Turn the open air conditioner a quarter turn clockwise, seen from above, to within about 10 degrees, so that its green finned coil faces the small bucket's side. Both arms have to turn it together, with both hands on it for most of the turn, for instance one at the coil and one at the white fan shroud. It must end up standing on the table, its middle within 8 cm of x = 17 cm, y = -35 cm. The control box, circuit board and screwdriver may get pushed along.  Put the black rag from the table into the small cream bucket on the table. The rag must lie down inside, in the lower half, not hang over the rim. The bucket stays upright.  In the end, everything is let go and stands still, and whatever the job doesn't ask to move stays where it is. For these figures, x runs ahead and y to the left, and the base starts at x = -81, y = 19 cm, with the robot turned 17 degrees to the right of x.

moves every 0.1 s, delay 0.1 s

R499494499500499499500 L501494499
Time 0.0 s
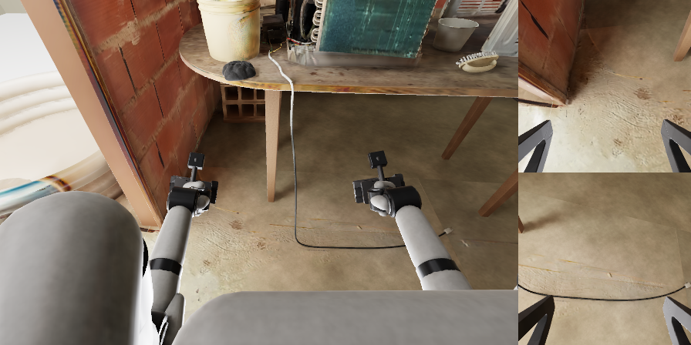C545 R587656385516563576597477499089e576605266 L447655386487564575598521499089e456605267

R500487500500498498500 L503488498
R498474499499494496500 L506473497498501498500
R498465497498492495500 L507464494497502498500
R497453497499490494500 L508452494498502498500
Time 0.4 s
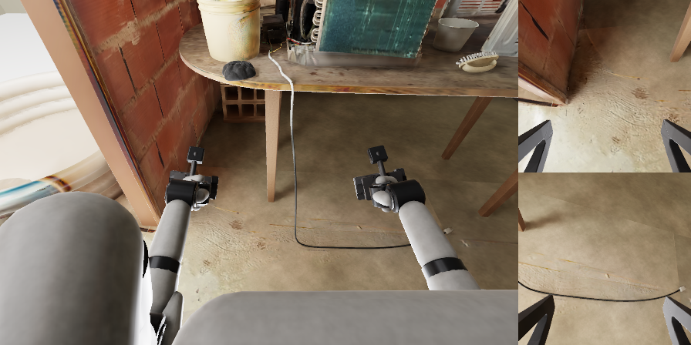C545 R586648384514564576596473504089e579604265 L448648385488566574598519498089e455605267

R496449496499489493500 L509448493497502497500e497498503
R495446496499488492494 L510444494497503497495
R496443497499488491494 L510441495498502497495
R496443497498488491495 L511441496498502497500
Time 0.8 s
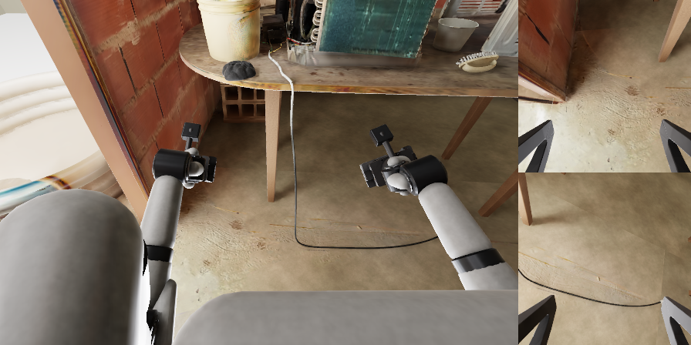C545 R584628382509564576591464519085e590599264 L451627382492569571599516495086e453603269

R495444497498488492500 L512442495497503497500
R496444497498488492500 L513441495498503497500
R496444496498488492500 L512439496499503497500
R496443496499488492500 L512441497501505496500
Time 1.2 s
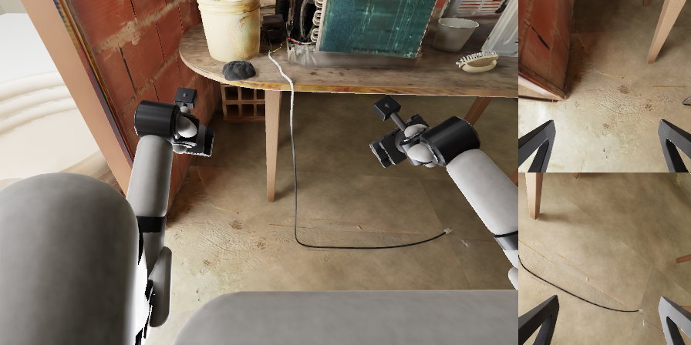C545 R582606380504566575582455535082e602587267 L456603380498572570599511492084e451597277

R498465498500493495500 L502462494497501500500e485467507
R498463498499494495500 L498460497500503501500
R497475498498495497500 L503477496498502499500
R501482500500498498500 L503487495495498500500
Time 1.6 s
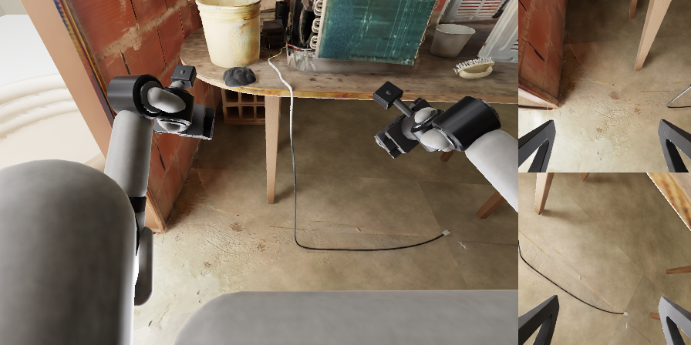C545 R580599378501567574574450544082e608579268 L458593379503571570599508488084e446592281

R498468499500495496494 L504473496499502499494
R499475498498495497494e508456498 L506477495497502499494
R501482500500497498500e504463496 L502485496495498501500
R499468500500495496500 L504471496498502499500
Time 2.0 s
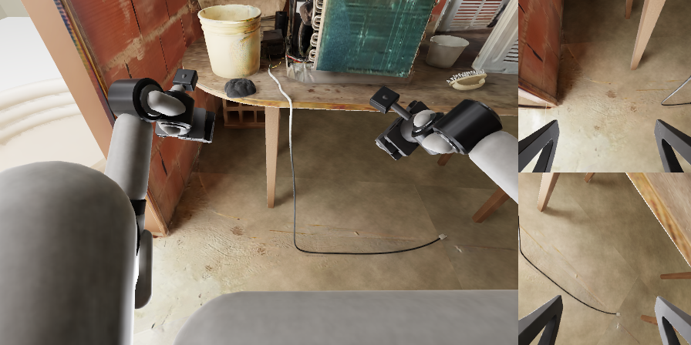C545 R580600378499567574570447549076e611575267 L459595379504572569599507488078e446593280

R499475497498496497500 L507477495497502498500
R501481500 L502486495495498501500
R497467500500494497500 L504472496499502499500
R498475498499495497500 L507477494497502499500
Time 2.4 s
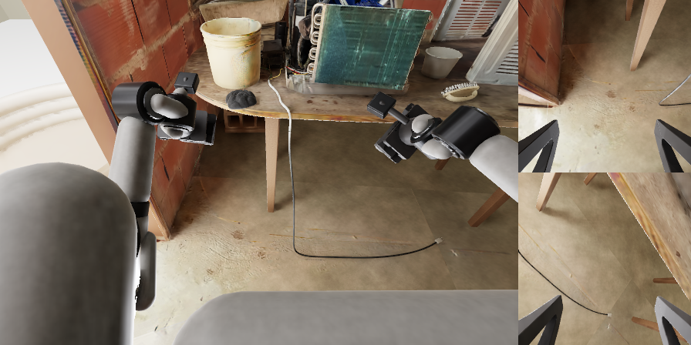C545 R579603377498568573565445553076e612573266 L460597378505573568599505487078e447594279

R501482500 L503485495495498501500
R498468499500495496500 L504471496499502499500
R499474498499496497500e505455501 L507476495497502498500
R500480501e502462500 L502485495495498501500
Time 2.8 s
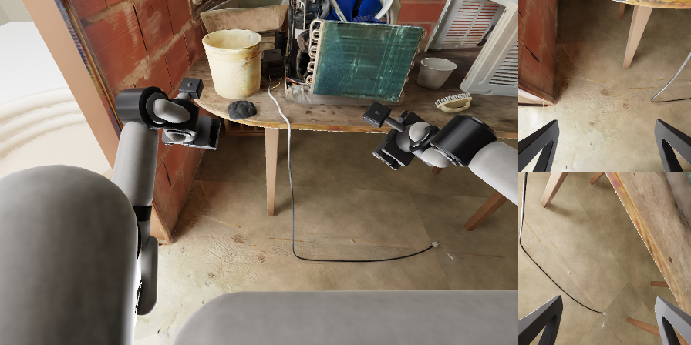C545 R578606376496569572559443557076e614571266 L462600377508574567599503485078e448595279

R499468500500495497500 L505472496498502500500
R500474498498496497500 L507478494497502499500
R501481501500498498500 L502486495495498501500
R497468500500494497500 L504472496498502499500
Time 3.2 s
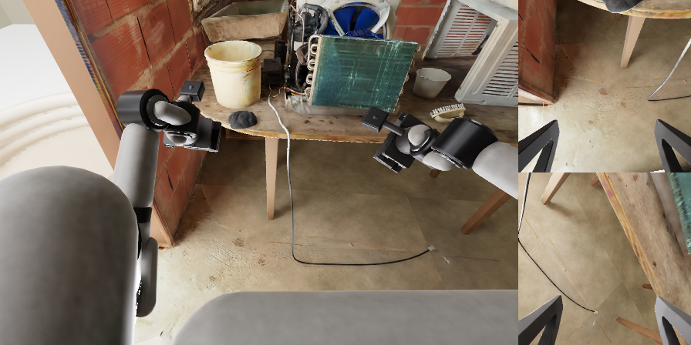C545 R577608376496569572554441560076e616567266 L462602376507575566599503486078e447595278

R498474498499495497500 L508476494495501499500
R497461499499493494495 L505470494497505500500
R497471500500495497495 L505477494495502501500
R498461501500493495500e505447503 L505472493497505501500
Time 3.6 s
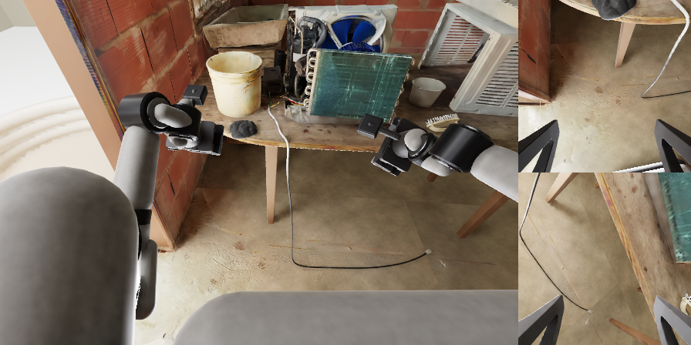C545 R576610375493571570546440565072e616565266 L465603375512576564598500481078e447595277

R499470501500495496500e502454503 L506480494495503501500
R500467503500492494500 L506481492495507502500
R497464505499489492500 L508479491495513503500
R491469504497486490500 L508478490496518503500
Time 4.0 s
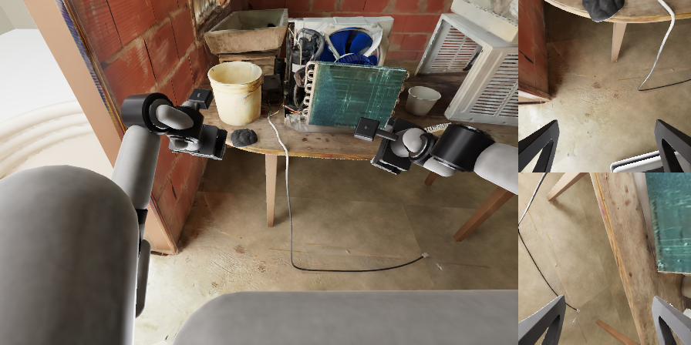C545 R574609374491573568535438571071e617559267 L468605373516579559596501473078e442592277

R491471508500485489500 L506482491497520504500
R489480507499485489495 L506486491497520504500
R491483507498486489495 L504486490497519505500
R490483507497486489500 L504484492497519505500
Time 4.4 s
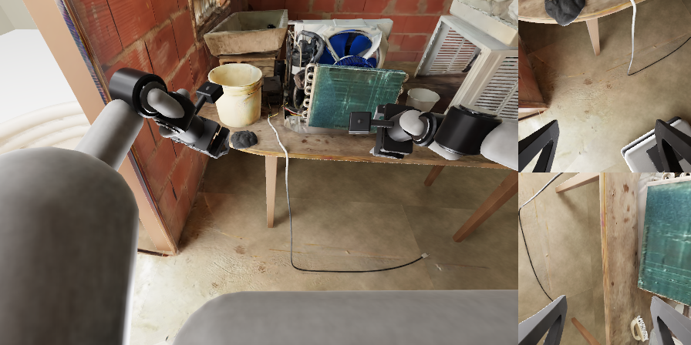C545 R569602376488576564509437577067e617551270 L472599369529582549585502447078e427574278

R488478508498485490500 L503484492497519505500e475434500
R487479508499485490500 L502483493498518504495e483439498
R489482507498485489500 L499482494498517504495
R487483506497485490495 L501483493498518504500
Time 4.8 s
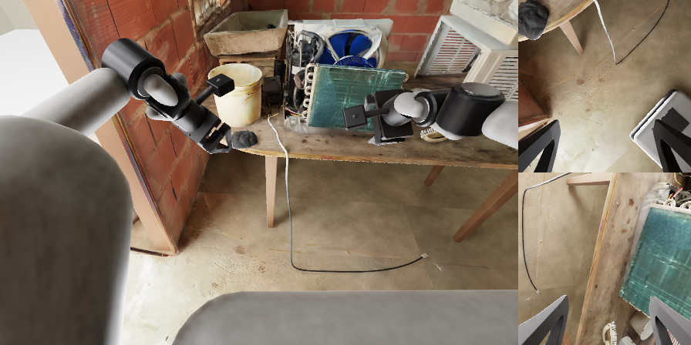C545 R565595378487580558483440578066e616546273 L476593366537586536566503425075e418551278

R488481507498485490495 L504484492497519504500
R488481507499485489500 L504484492497519504500
R487482506498485489500 L504484492498518503500
R487482506498485490500 L505484492497518503500
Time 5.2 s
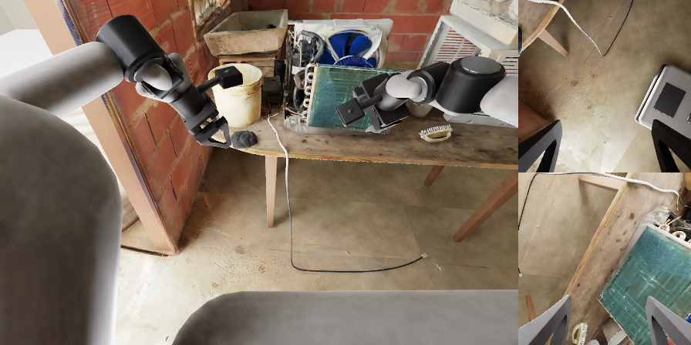C545 R560589380487584553457448574061e614543277 L479587362541588522542503409073e417539278

R487481507498485490500 L505486491497518504500
R488482507498485489495 L505486492497519503500
R487480508498485489495 L508486491497519503500
R487479507498486490496 L506487492497518503500
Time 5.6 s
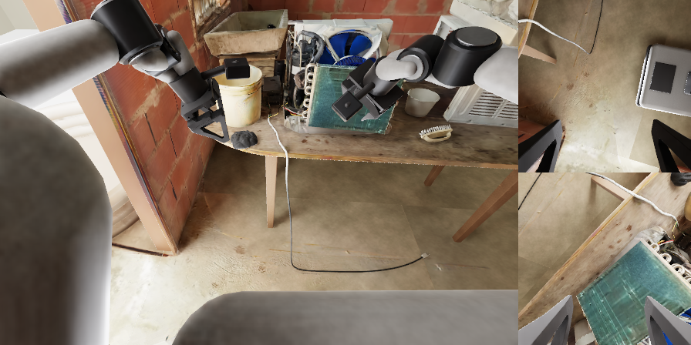C545 R554583382490588546432460562056e609541283 L481581359540591506513501401073e419532279

R487479507499486490500 L508487490496519503500
R489481507499487491500 L506488492497517503500
R490482507499488492500 L505490493497515502500
R493485506500492494500 L504494494497510502500
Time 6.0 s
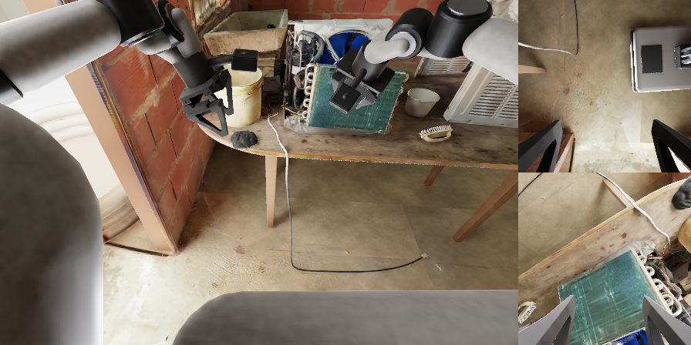C545 R550579384493591541419470550055e605539288 L484576356537593494491498400073e420529280

R495488504500495496500 L502497496498506501500
R499492502500498498500 L501500497499504500500
R502495502 L499501498e502494499
R502495502 L499502499e502493498
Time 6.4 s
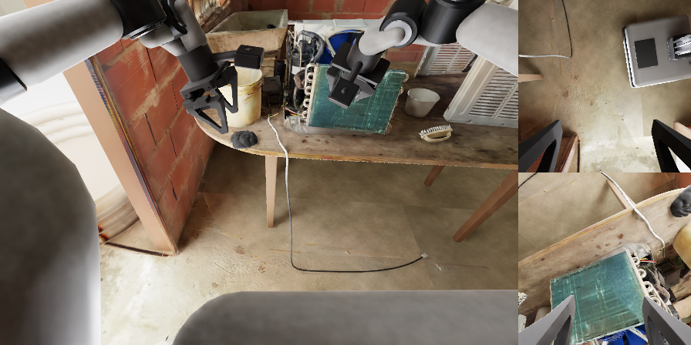C545 R548577385494591541414475545055e602537291 L485574355536593490482496402073e421529281

R502495502
R502495502
R501496501
R500498500
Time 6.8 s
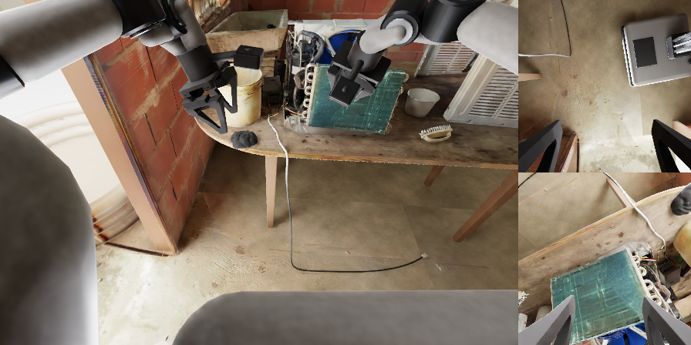C545 R548576385494591541414475545055e602537291 L485574355535593489482496402073e422527281

hold
hold
hold
hold
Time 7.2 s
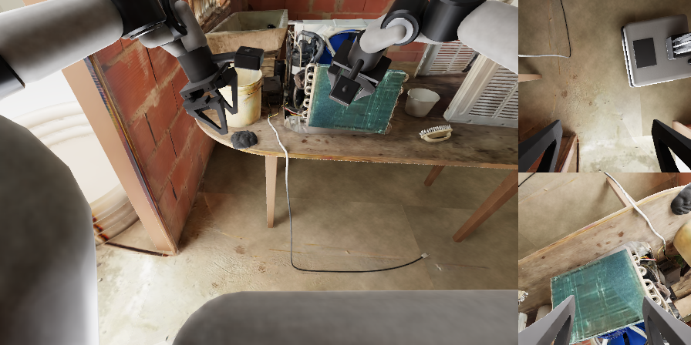C545 R548576385494591541414475545055e603537291 L485574354535593489482495402073e422527282

hold
B504497501
B508494501
B512491501
B515489501
B515488501
B515488501
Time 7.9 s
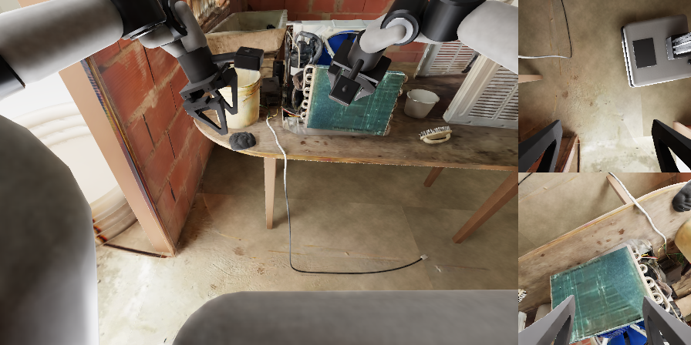C545 R548576385494591541414475545055e602537291 L485575354535593489482495402073e422527281

B515488501
B515489501
B515489501
B515489502
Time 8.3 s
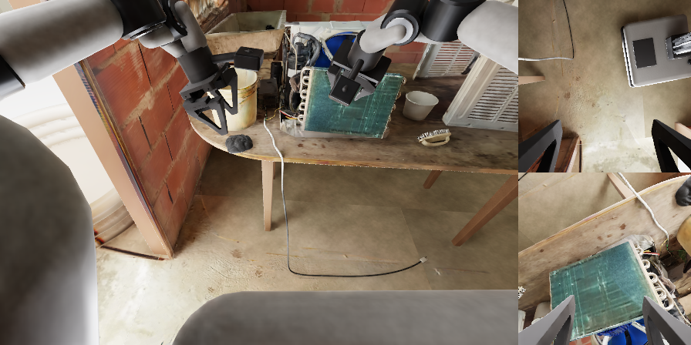C545 R548576385494591541414475545055e602537291 L485575354535593489482495402073e422527281

B515488502
B515488501
B515488501
B516488501
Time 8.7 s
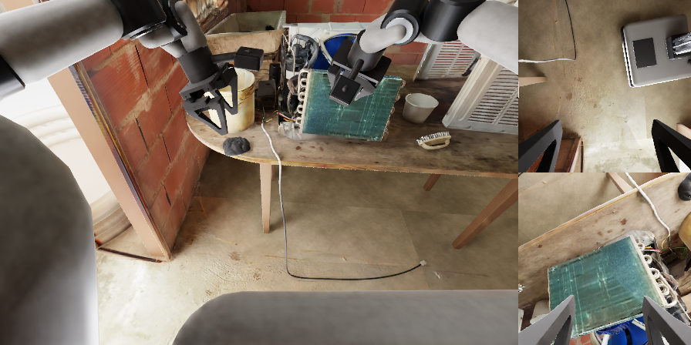C545 R548576385494591541414475545055e602537291 L485575354535593489482495402073e422527281

B516488502
B516488502
B515488501
B515488501
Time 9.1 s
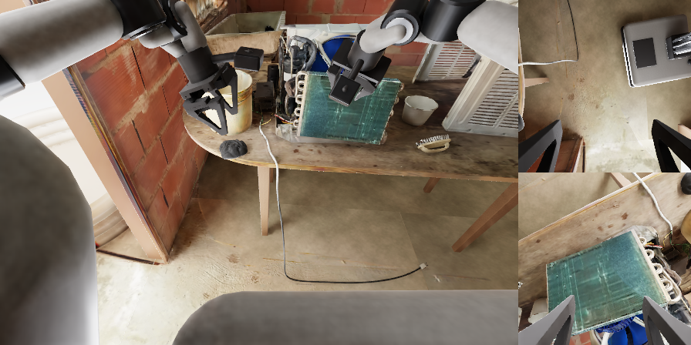C545 R548576385494591541414475545055e602537291 L485575354535593489482495402073e422527281

B515489501
B515489501
B515489502
B515488502
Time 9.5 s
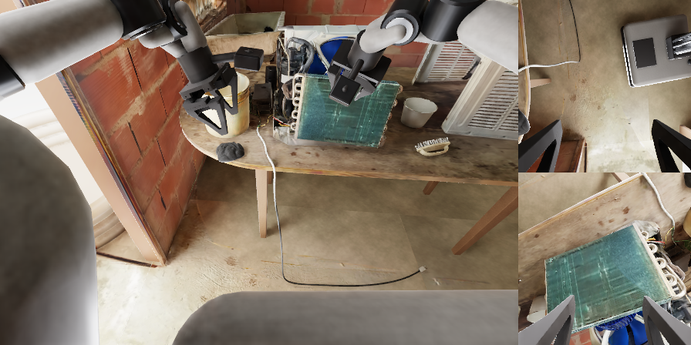C545 R548576385494591541414475545055e602537291 L485575354535593489482495402073e422527281

B515488501
B515488501
B515488501
B515488502
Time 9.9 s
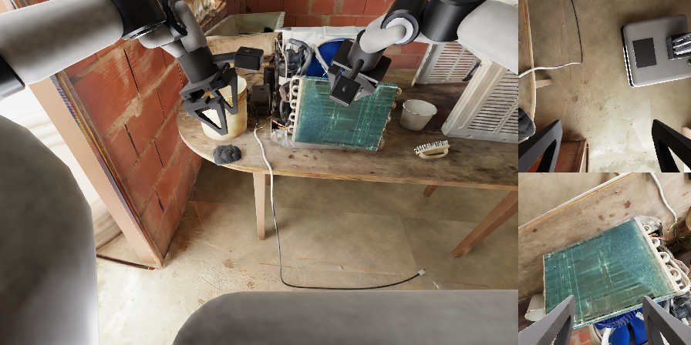C545 R548576385494591541414475545055e602537291 L485575354535593489482495402073e422527281

B515488502
B515488502
B515489501
B515489501
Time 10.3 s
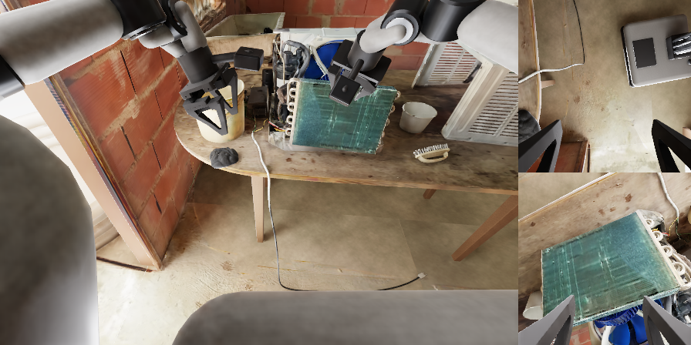C545 R548576385494591541414475545055e602537291 L485575354535593489482495402073e422527281

B515489501
B515488501
B515488501
B515488502
